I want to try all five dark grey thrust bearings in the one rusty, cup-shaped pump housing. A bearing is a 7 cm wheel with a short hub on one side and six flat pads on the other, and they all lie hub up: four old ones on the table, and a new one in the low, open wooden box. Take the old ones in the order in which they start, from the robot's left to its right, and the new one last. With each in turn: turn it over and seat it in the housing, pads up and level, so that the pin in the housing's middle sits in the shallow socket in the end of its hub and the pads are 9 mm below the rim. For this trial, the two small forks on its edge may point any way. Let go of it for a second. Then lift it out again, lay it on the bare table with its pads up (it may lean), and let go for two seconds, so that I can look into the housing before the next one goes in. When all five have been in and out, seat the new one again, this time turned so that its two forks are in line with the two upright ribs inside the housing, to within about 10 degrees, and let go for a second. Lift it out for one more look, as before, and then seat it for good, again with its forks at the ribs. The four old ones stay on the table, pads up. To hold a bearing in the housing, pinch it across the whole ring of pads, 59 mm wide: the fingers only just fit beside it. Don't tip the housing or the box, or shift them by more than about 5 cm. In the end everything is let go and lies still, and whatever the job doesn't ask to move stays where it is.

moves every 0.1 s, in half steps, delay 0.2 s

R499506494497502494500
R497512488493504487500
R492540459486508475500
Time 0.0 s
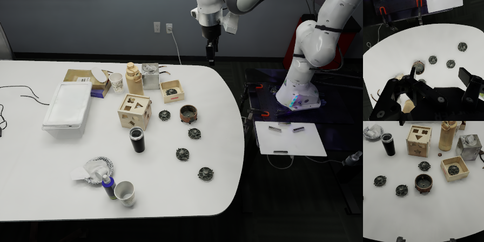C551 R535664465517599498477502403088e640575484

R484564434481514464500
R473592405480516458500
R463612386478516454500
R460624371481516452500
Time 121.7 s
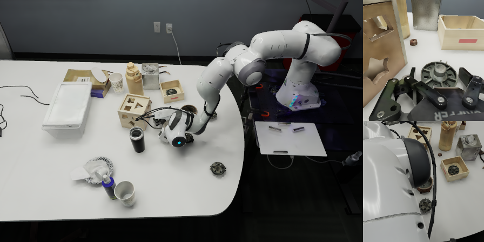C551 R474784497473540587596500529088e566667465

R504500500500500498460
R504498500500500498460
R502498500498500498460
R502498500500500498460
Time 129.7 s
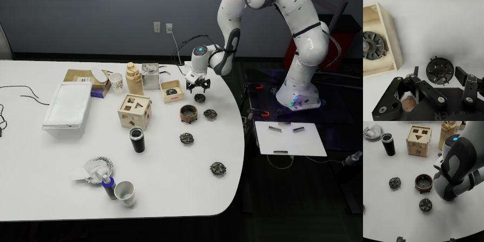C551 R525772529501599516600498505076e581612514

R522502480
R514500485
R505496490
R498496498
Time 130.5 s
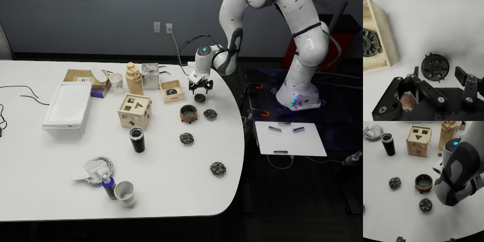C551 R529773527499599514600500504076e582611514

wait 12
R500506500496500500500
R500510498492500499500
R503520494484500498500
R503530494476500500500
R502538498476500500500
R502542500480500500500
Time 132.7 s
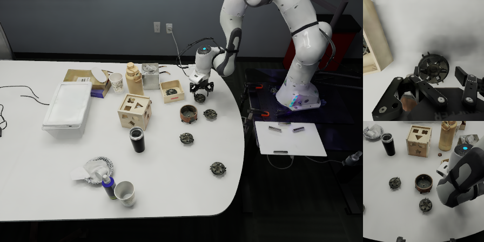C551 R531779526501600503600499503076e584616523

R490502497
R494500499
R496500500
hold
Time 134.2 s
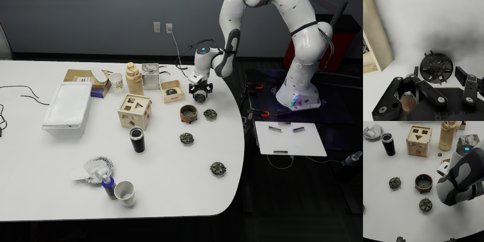C551 R529780525500600500600500504076e584618525

R500500502500500500460
R500500500500500500460
R500500500500500500460
R500500500500500500460
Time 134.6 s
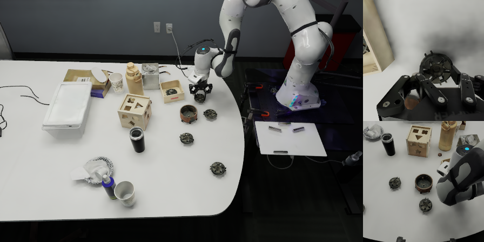C551 R529780525500600500600500503059e584618525

R500500500500500500460
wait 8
R500484500
R500468500
R493426487500516500490
R490388479502532500490
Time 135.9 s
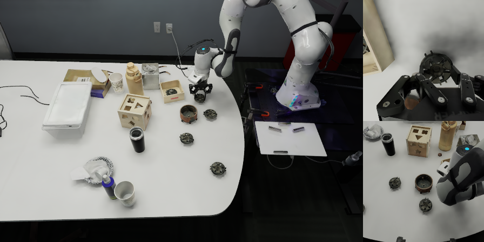C551 R529780525500600500600500503059e584617525

R482368456502564500490
R482362434504592498490
R482384416504614496490
R479410404505624494490
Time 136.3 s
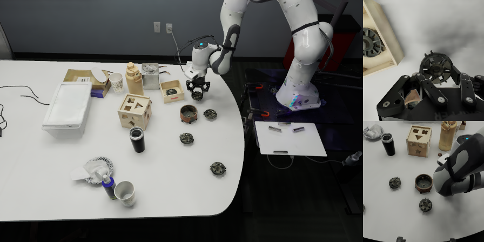C551 R523768520498600498598501478059e587611521

R476440399504632496490
R471460403504636496490
R472476415504632496490
R469486425504628496490
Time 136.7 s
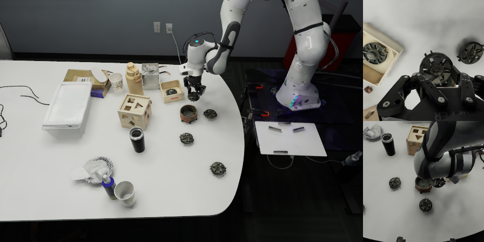C551 R517759504499600497565499424059e586604509

R468498441506608497490
R468510455506592497490
R476520474506564499490
R483528488506542499490
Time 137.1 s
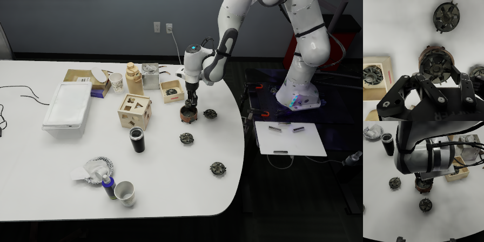C551 R513759492500600498514498401059e583604499

R488520503504524498490
R489510507504514500490
R487500509504510502490
R489494507504508502490
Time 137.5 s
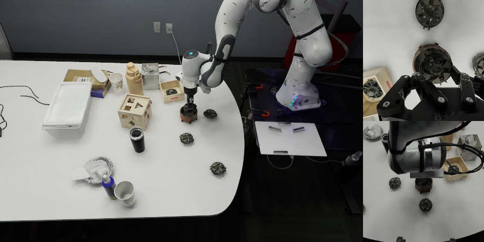C551 R512764490501600498499498400059e580607495

R489492505504506502490
R492492503504506502490
R494492503
R496494500
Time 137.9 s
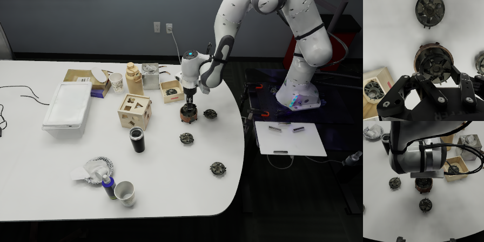C551 R511764491501600499496499400059e579607495

R498494500
R500494500
R502494502
R502496504
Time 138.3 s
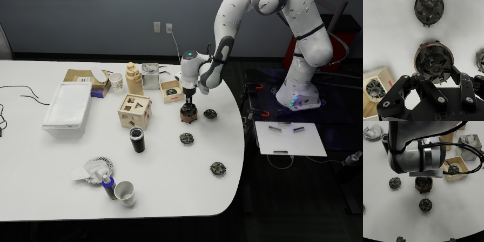C551 R511764490500600500495500400059e579607494

R504496502
R504496502
R504496500
R504498500
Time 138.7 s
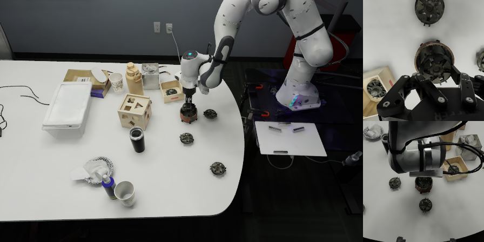C551 R510763491500600500495500400059e579607494

R506498501
R506500501
R506500501
R506500501
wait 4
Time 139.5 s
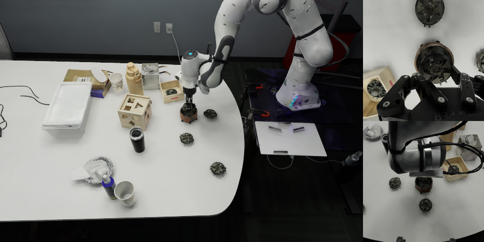C551 R511763491500600500495500400059e580607494

hold
R498506500
R498512500
R498516500
R498522500
R496528500
R496530500
R494534499
R494536501
R492534501
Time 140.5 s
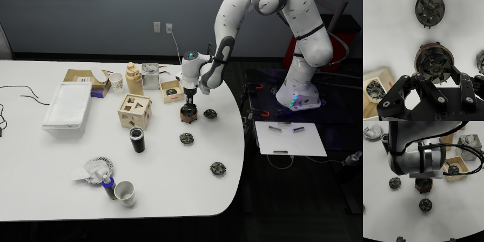C551 R512765491500600500496500400059e579607494

R490530501
R488524501
R486520501
R484518500
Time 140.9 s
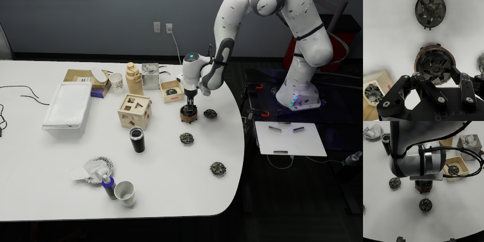C551 R513767491500600500496500400059e578609494

R484522500
R486528501
R490530499
R492528499
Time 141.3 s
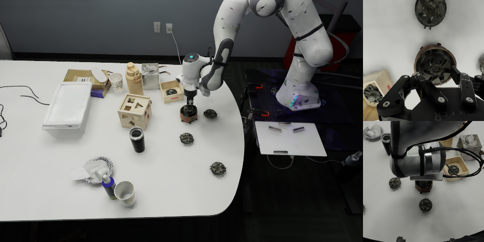C551 R512768491500600500496500400059e577610494

R492522499
R492514499
R492512499
R492514499
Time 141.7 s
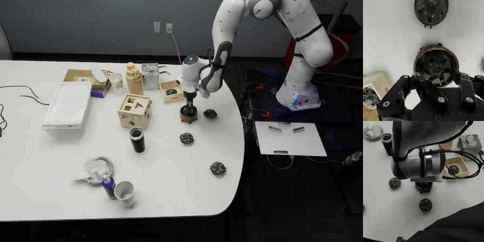C551 R512771491500600499496499400059e576612494

R494516499
R494520499
R494516497
R494512497
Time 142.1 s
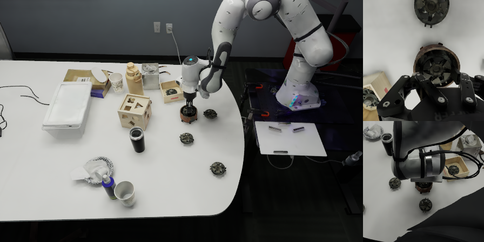C551 R512772491500600499496499400059e575613495

R494508497
R494506497
R494506497
R494506497
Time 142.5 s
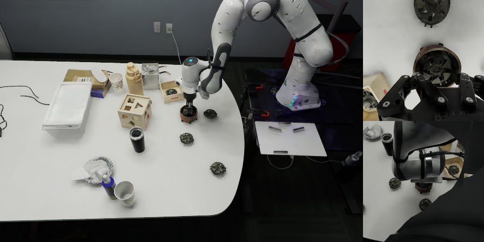C551 R512773491500600499496499400059e575614495

R496504498
hold
hold
hold
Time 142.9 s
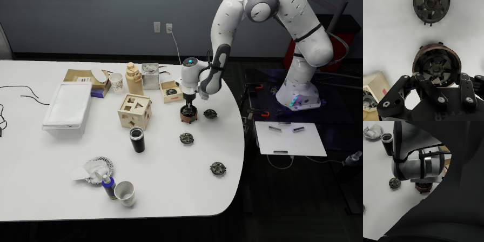C551 R511774490500600500495500400059e574615494

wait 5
R502502500
R502504500
R502506500
R500510500
R500510500
R498512500
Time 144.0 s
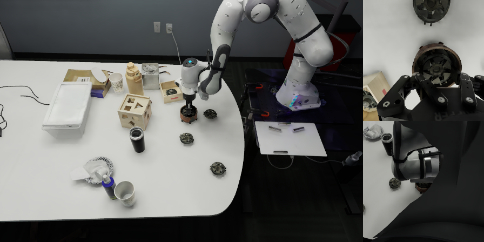C551 R511774491500600500495500400059e574615494

R498512500
R498512500
R498514500
R498516500
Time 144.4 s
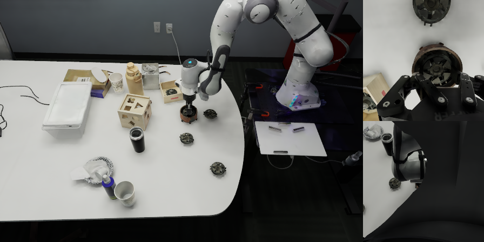C551 R511775491500600500495500400059e574616494

R500516500
R500514500
R500512500
R500510500
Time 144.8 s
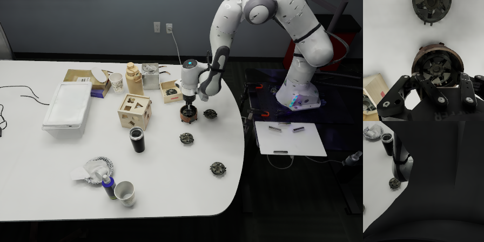C551 R511776491500600500495500400059e573617494

R500510500
R500510500
R500510500
R500510500
R500500500
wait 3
R500500500500500500514
R500500500500500500512
R500500500500500500512
R500500500500500500507
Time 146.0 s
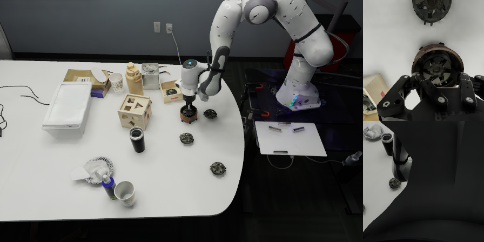C551 R511776491500600500495500400063e573617494

R500500500500500500507
R500500500500500500507
R500500500500500500507
R500500500500500500507
R500500500500500500507
R500500500500500500507
R500500500500500500507
R500500500500500500507
R500500500500500500507
R500500500500500500507
R500500500500500500496
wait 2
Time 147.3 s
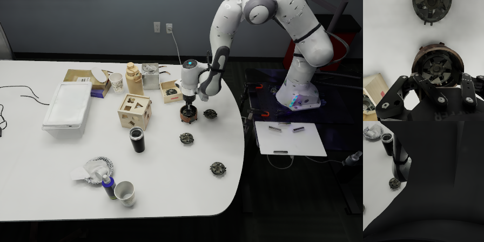C551 R511776491500600500495500400063e573617494

hold
R502500500500500500460
R502500500500500500460
R502500500500500500460
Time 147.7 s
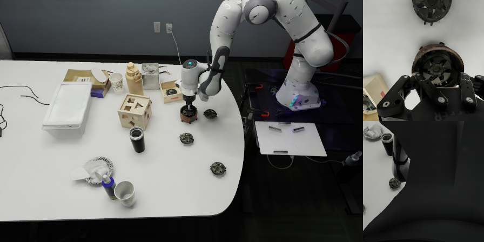C551 R511776491500600500495500400059e573617494

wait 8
R506486499
R508472499
R516432500
R522394498
R479386508
R438390518500504498490
